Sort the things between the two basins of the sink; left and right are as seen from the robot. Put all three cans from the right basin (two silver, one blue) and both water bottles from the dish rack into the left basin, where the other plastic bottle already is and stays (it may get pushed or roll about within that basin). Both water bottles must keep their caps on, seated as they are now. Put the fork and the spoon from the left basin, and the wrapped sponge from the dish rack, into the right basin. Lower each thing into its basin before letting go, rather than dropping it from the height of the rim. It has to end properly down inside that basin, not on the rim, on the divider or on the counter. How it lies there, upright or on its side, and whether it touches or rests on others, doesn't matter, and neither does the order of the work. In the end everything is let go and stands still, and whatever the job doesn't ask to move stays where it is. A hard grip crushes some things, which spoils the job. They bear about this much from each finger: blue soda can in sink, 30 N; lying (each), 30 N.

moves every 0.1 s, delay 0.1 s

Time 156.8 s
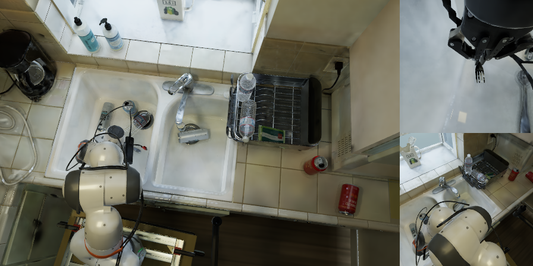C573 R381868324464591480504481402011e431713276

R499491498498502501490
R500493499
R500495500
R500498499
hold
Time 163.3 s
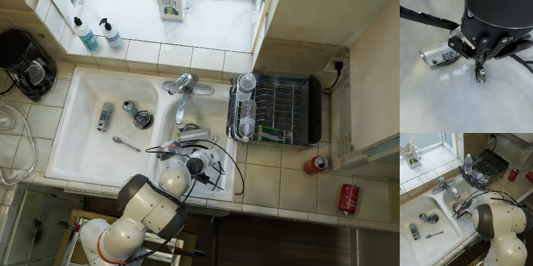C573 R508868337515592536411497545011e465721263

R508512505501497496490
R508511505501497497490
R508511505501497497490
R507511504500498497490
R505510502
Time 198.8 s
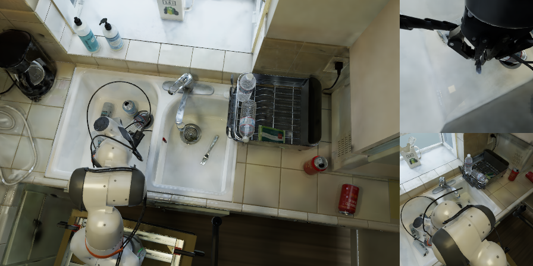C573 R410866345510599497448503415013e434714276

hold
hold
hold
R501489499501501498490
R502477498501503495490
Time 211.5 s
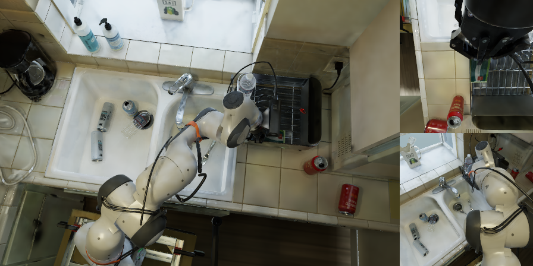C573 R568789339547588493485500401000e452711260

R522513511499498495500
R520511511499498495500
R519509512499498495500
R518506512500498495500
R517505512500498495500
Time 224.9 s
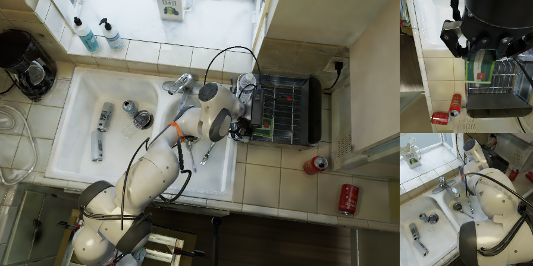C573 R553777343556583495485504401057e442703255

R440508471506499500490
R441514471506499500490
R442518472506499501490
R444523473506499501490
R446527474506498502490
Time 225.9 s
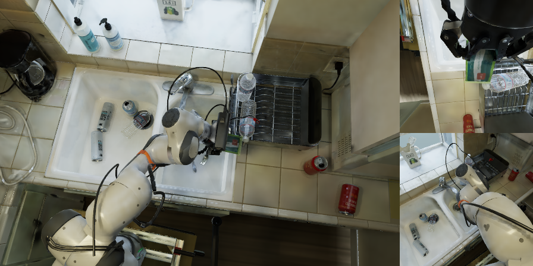C573 R523791329554584499483510402057e427695236

R458540479506499505490
R460541480506499505490
R461542481506499505490
R463542482505499505490
R465543482505500506490
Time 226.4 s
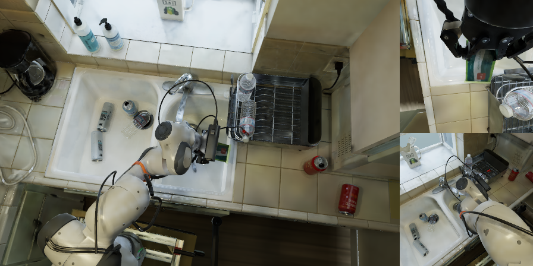C573 R513806324549587501482511402057e426695235

R467544483505500506490
R469546485504500506490
R471548486504501507490
R472550488503502507490
R474551490502502507490
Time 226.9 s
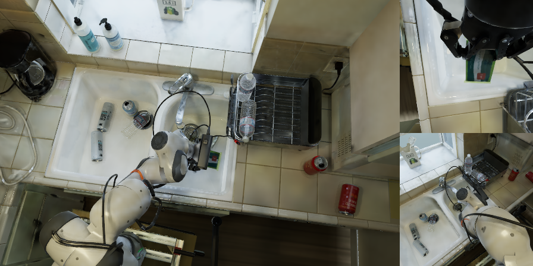C573 R505819320545590501479511403057e427695237

R475552491502503507490
R475552493501503508490
R475552494500503508490
R476552496500504507490
R477552499500504507490
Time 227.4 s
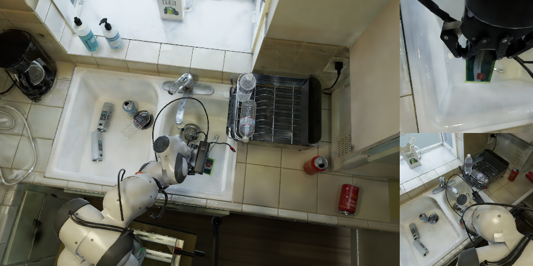C573 R499836317538592496474507404057e433698245

R479552502499504506490
R482551504499503506490
R486538505500502504490
R488535506501502504490
R490531505502501503490
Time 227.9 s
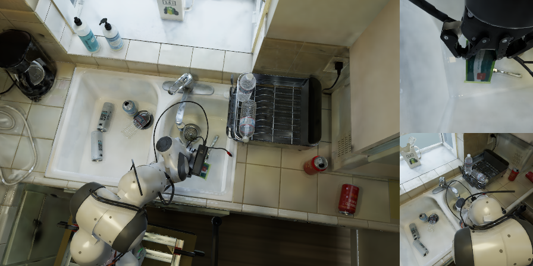C573 R494853316532594490469500405057e439703256

R490529504502501503490
R490525503502501502490
R491522502502501502490
R492518502503500502490
R493515501503500502490
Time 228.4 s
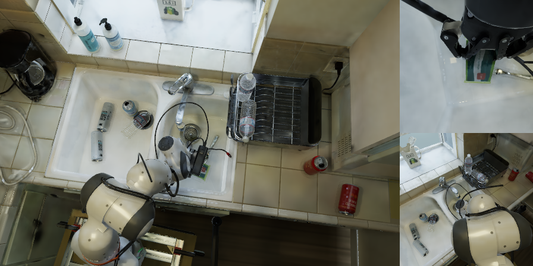C573 R494862316531594488468498405057e443708263

R493513501503500502490
R493513500503500502490
R492512501503500502490
R492512500503500501490
R492509500503500501490
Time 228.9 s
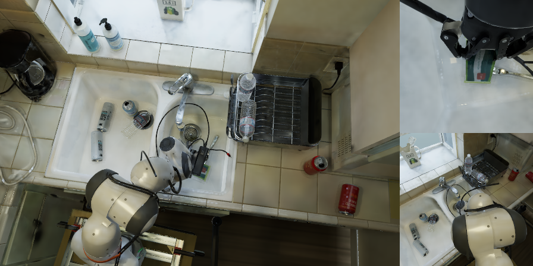C573 R494866316530594487468498405057e445710266

R491506501503500502490
R491504501503500502490
R491502501503500502490
R490502500503500502490
R490502500503500502490
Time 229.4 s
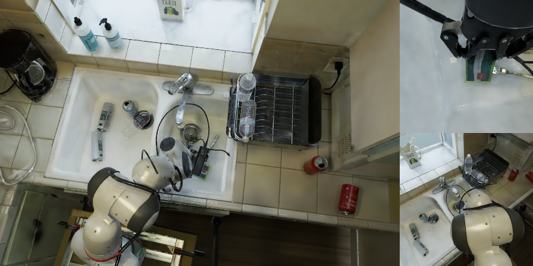C573 R495867317531594487468498405057e446712267

R491501498503500502490
R492501496
R494500495
R497498496
R499497498
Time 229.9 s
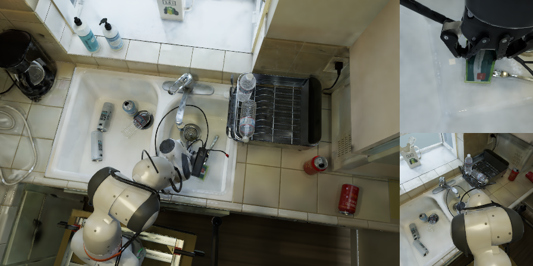C573 R492869317529595490467500405057e446712268

R499496499
R500496499
R500496499
R500497500
R500498500
hold
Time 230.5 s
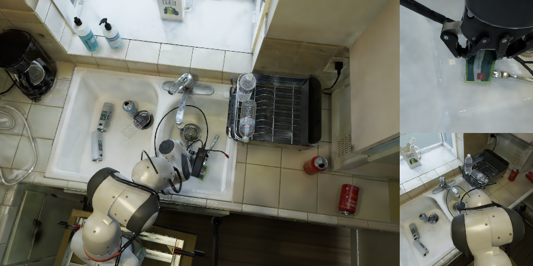C573 R492868317529595490468500405057e445711267

hold
hold
hold
R501500500499500500530
R501500500499500500530
R501500500499500500530
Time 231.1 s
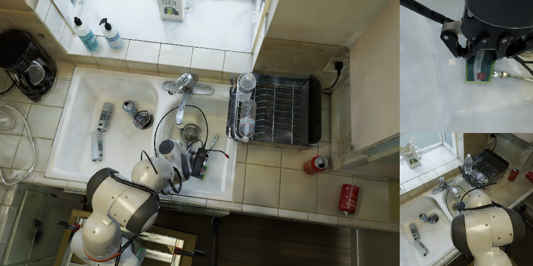C573 R492868317529595490468500405062e445711267

R501500500499500500522
R501500500499500500513
hold
hold
hold
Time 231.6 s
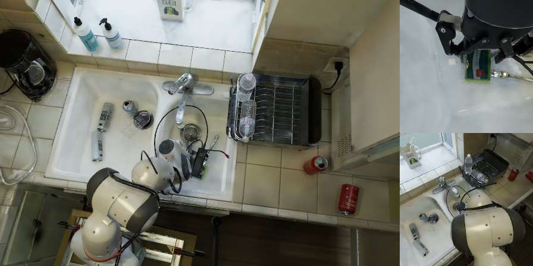C573 R492868317529595490468500405088e445711267

hold
hold
hold
hold
hold
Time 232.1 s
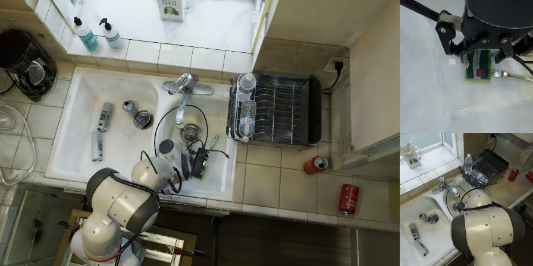C573 R492868316529595490467500405088e445711267

R498489501
R496479501501500500500
R495458500503501499500
R494442497504502499500
R497428490508505498500
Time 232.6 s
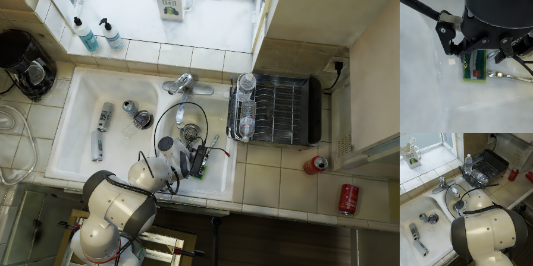C573 R492860319530595491467501406088e441707261

R500420485511508497500
R508418482513512497492
R514419482514516497492
R520425487512520498495
R525430493510523499500
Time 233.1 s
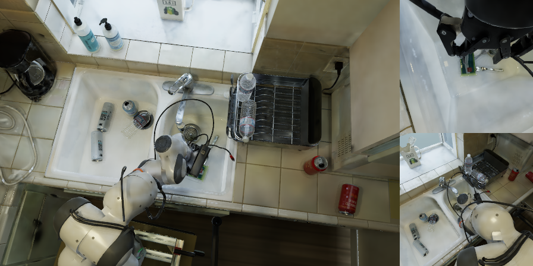C573 R497831318533594500452516414080e431697243

R529437500508524500500
R534442507507525501500
R539447514506526502500
R542451518506528503500
R543456521506527503500
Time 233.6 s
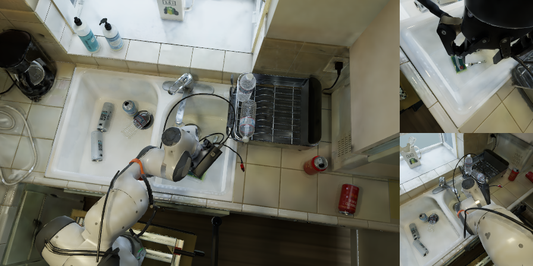C573 R507807320531595499429522434080e425694233

R545462523505527504500
R545470524505525504500
R545475525504524504500
R545480527504523505500
R546481528504522505500
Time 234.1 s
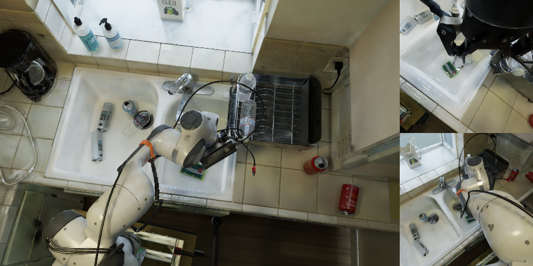C573 R518792327524597498412521457080e429696238

R547483530504522505500
R548483531503521506500
R548485532503521506500
R549487534503521507500
R550488535503520507500
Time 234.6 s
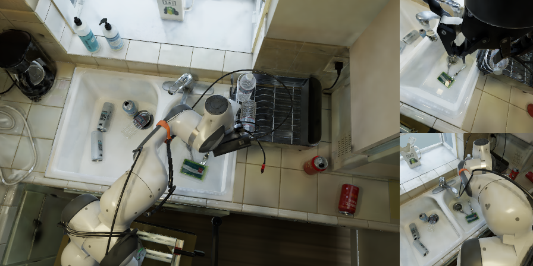C573 R527783335515599500404515476080e437699248

R551490535503520507500
R552491536503520508500
R552492535503520508500
R545497527501516505500
R543501525501514505500
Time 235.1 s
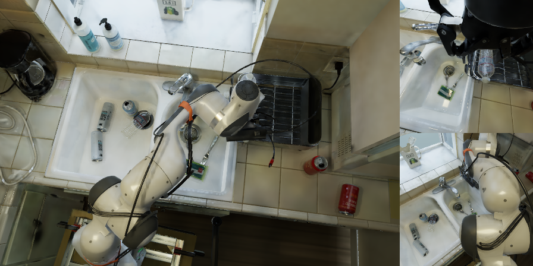C573 R538777346503600504400503496080e448709260

R539504523501513504500
R537504522501513504500
R536504518501512503500
R532509515500511502500
R529513512500510501500
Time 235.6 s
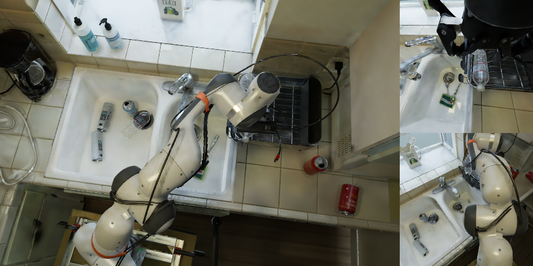C573 R545775353495600507400495506080e459720268

R525516510500509500500
R523517509500508500500
R521516507500508500500e522536512
R520515506500508500500
R519514504499507500500
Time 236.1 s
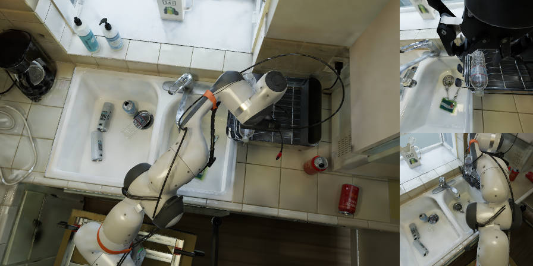C573 R548777357492599508401491510080e465729272

R518512502499506499500e516529508
R517511502499506498500
R516510501499506498500
R515509499499506498500
R515509498499506498500
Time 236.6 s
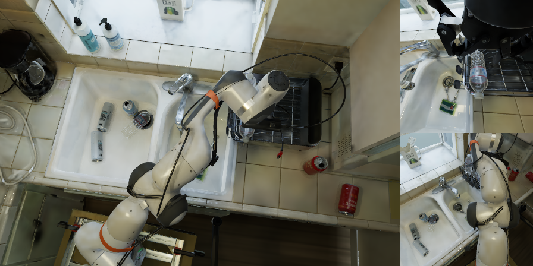C573 R549778358492599508401491511080e467733274

R515509498499506498500
R513509498499505498500
R510506499499503498500
R507503500e504507502
R504500501
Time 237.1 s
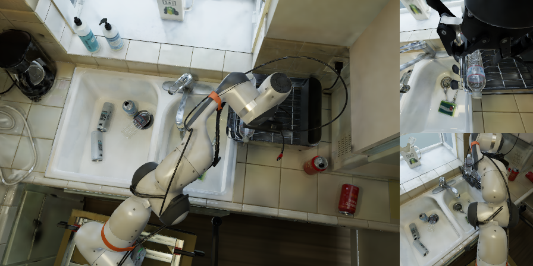C573 R552781357492599508402491516080e469736274

R502498500
R501498499
hold
hold
hold
